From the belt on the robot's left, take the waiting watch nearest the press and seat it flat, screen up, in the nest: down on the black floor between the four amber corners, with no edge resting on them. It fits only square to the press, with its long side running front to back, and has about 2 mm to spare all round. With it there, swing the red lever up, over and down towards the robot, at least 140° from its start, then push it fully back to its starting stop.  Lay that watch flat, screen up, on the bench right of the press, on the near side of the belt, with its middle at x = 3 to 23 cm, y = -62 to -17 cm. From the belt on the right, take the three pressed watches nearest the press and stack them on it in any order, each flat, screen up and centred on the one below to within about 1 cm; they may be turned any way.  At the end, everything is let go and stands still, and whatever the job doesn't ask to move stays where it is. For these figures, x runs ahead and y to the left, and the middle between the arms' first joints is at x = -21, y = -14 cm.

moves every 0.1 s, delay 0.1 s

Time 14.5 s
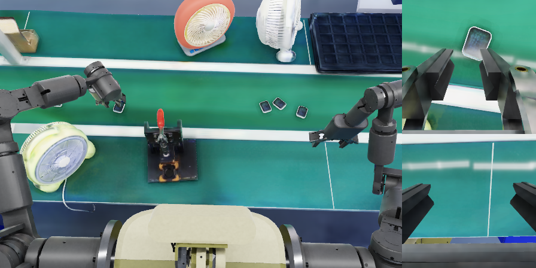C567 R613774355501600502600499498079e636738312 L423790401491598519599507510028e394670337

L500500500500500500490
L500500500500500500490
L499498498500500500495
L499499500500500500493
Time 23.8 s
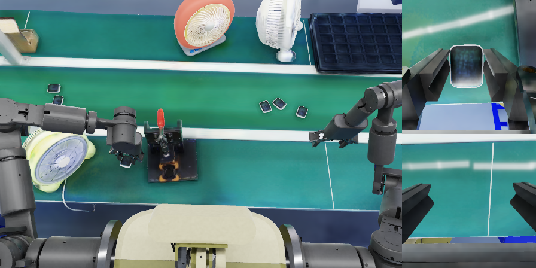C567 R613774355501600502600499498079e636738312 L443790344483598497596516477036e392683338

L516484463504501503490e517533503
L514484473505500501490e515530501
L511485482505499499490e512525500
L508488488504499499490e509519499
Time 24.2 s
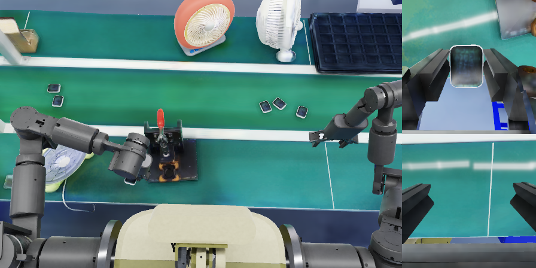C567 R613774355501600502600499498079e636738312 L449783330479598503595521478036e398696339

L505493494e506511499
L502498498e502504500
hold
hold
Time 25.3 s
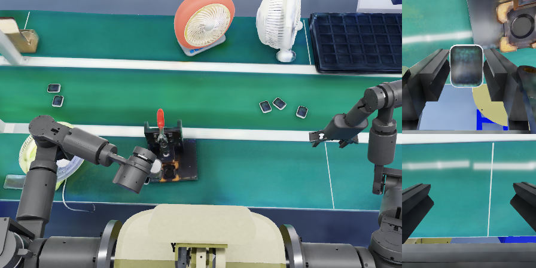C567 R613774355501600502600499498079e636738312 L462785332487598515599514492036e406707338

L546512510509490489490e522525492
L530506505505494493490e514516494
L512502501502498497490e505506498
L502501500
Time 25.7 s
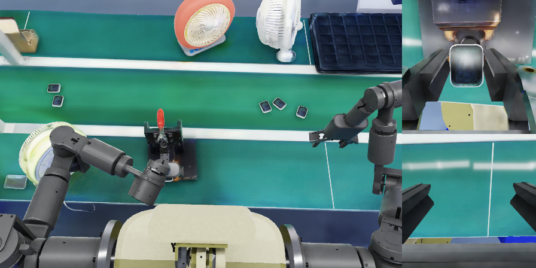C567 R613774355501600502600499498079e636738312 L478790335498597525600500506036e414716335

hold
hold
hold
L500506505502500500490e499501500
L500519515505500501490e498504499
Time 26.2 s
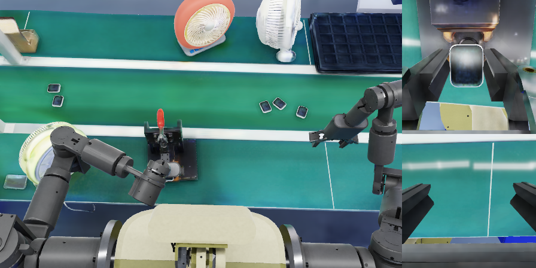C567 R613774355501600502600499498079e636738312 L478790336498597526600500506036e414716335

L499522516505500501490e498505498
L499510508e498503499
L500502501
hold
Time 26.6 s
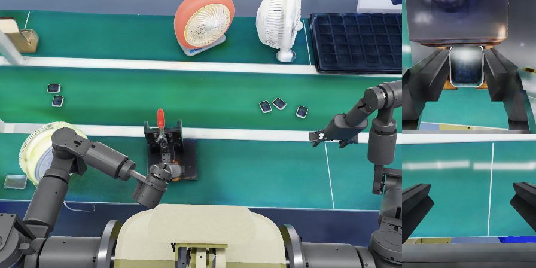C567 R613774355501600502600499498079e636738312 L478796340498595531600501505036e414718335

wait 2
L499501501
L499501502
L499501502501499500490
L499502501
Le498510496
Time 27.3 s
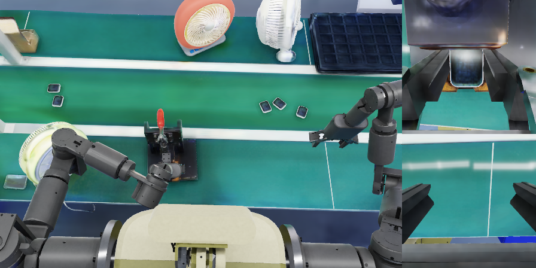C567 R613774355501600502600499498079e636738312 L478797340498595531600500506036e414718335

L499501500e498511496
L500502500
L500502500
L500503500
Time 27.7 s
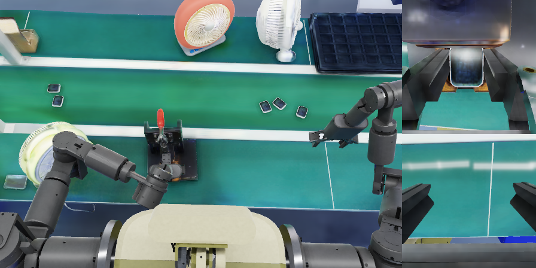C567 R613774355501600502600499498079e636738312 L479797340498595531600500506036e414721333

L500503500
L500502500e498510496
L500502500e498511495
L500503499
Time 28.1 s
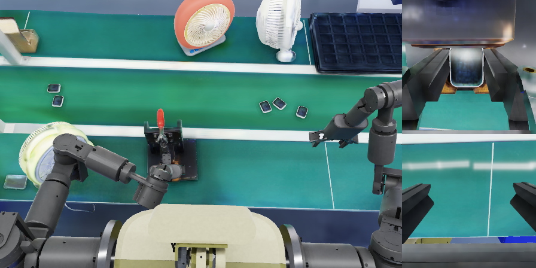C567 R613774355501600502600499498079e636738312 L479798340498595531600500507036e414723333

L500500500
L500500500
hold
L500499500
L500499499
hold
L498496500
L497492500
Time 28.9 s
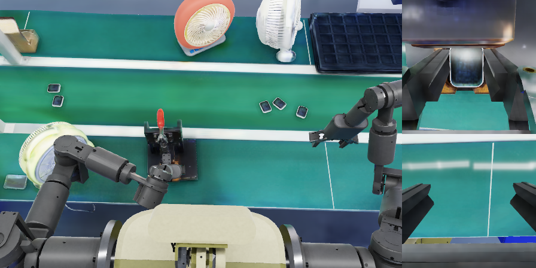C567 R613774355501600502600499498079e636738312 L478798340498595531600500507036e414724332

L499496500
hold
hold
hold
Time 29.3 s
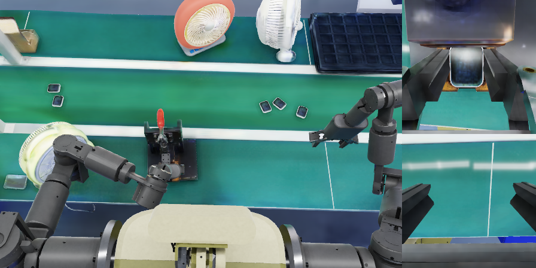C567 R613774355501600502600499498079e636738312 L478797340498595531600500506036e413723332

L499500500499501500490
L498501501
L498501502
L499501501
L499502500e497510495
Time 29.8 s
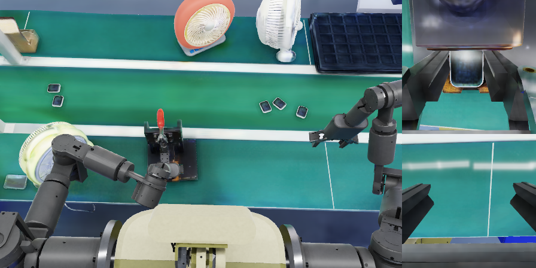C567 R613774355501600502600499498079e636738312 L477797340498595531600500506036e413724332

L500502500e497512494
L500503499
L500503499
L500503500
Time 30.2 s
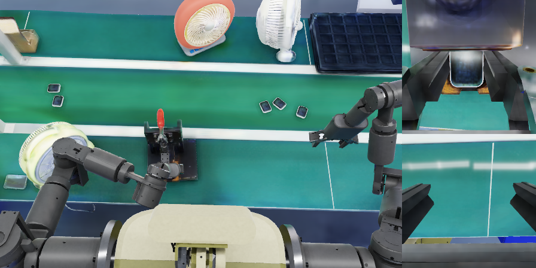C567 R613774355501600502600499498079e636738312 L477798340498595531600500506036e412726331

L500502500
L500502500
L500500500
L500500500
L500500500
L500499499
hold
L501496499
L503493499
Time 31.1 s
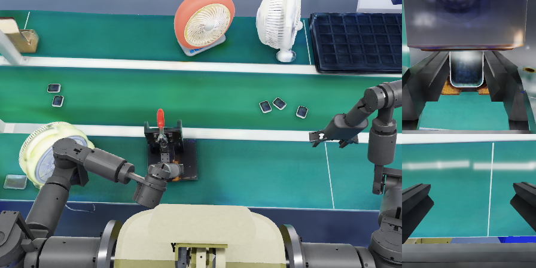C567 R613774355501600502600499498079e636738312 L477798340498595531600500506036e413726331

L502496499
hold
hold
hold
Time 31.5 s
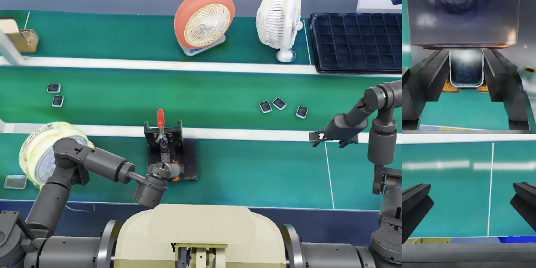C567 R613774355501600502600499498079e636738312 L478797340498595530600500506036e413726331

hold
L501502500501500500490
hold
L500501500
L500502501e499509495
L500503500e499511494
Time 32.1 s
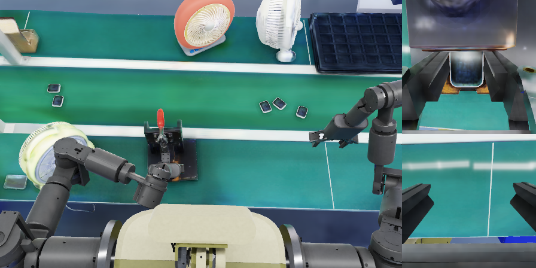C567 R613774355501600502600499498079e636738312 L478798341498595532600500506036e413727331

L500503499
hold
L500502500
L500503500
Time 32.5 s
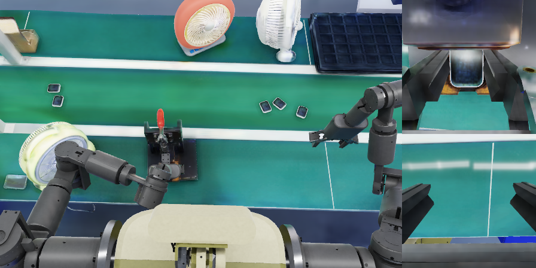C567 R613774355501600502600499498079e636738312 L478798340498595532600500506036e413729330

L500500500
L500500500
hold
hold
L500500500500500500518
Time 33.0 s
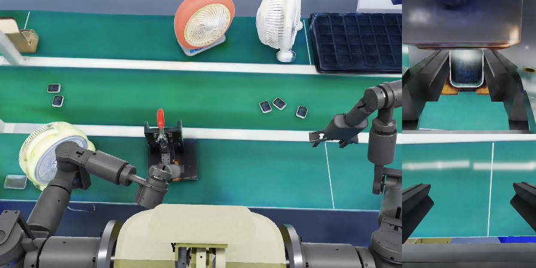C567 R613774355501600502600499498079e636738312 L478798340498595532600500506036e413729330

L500500500500500500518
L500500500500500500515
hold
hold
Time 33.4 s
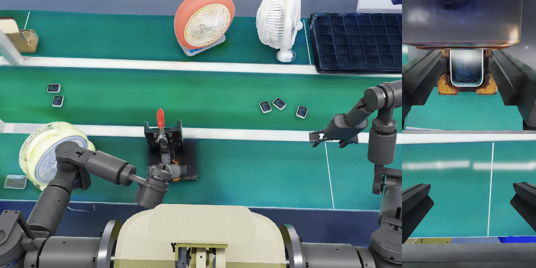C567 R613774355501600502600499498079e636738312 L478798340498595532600500506051e413729330

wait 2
L500494500
L500487500
L501483493497500500500
L502480486495500499500
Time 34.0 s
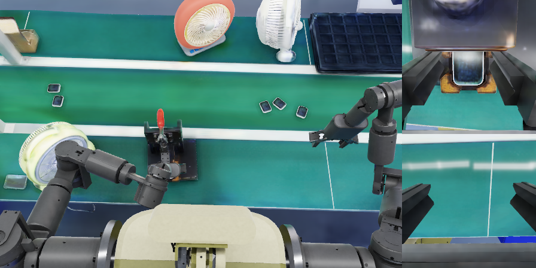C567 R613774355501600502600499498079e636738312 L477796340498595531600500507051e414728330

L501488492497500499500e504501499
L500497499e502504498
L500500499
hold
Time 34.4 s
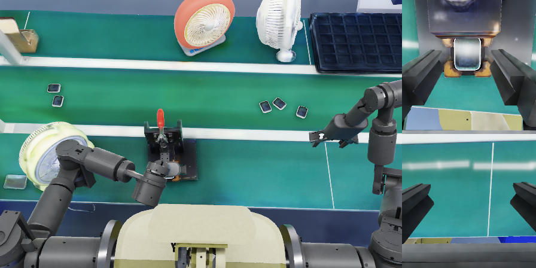C567 R613774355501600502600499498079e636738312 L478791337499596527600500506051e415728330

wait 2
L498499499499499500500e500503498
L494497496497497499500e497512493
L487495491495494497500e493523487
L478495488492492497500e489532480
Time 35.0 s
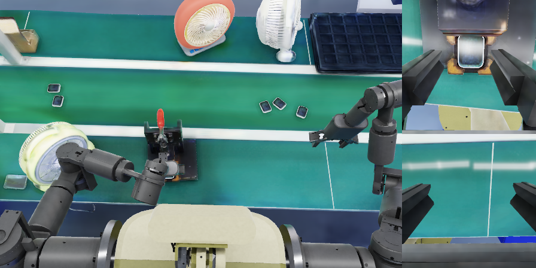C567 R613774355501600502600499498079e636738312 L476790336499597524600499510051e414732328

L470497486490490497500e489535475
L463501484489488498500e488535472
L462504483490489499500e489531472
L468505484492491500500e491524477
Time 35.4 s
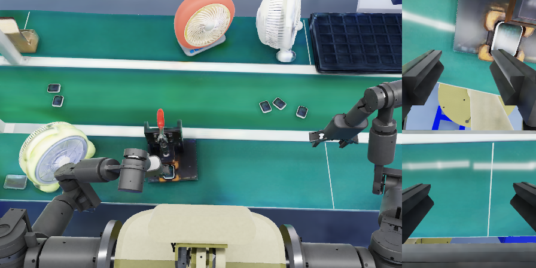C567 R613774355501600502600499498079e636738312 L461789329500600508596498527051e409746317

L479504489494494500500e495514485
L492502496497498500500e498506494
hold
hold
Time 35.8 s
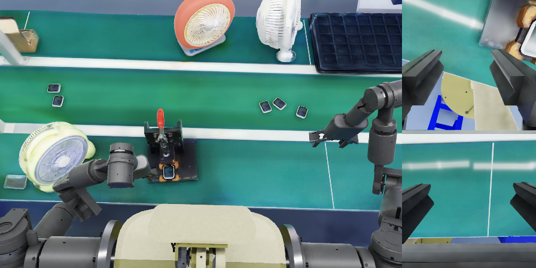C567 R613774355501600502600499498079e636738312 L455790327499600503595500532051e407751313

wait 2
R490500504501499502500e496501502
R463501515502498508500e484502506
R428499526503497516500e469503512
R396493532503495523500e456502515
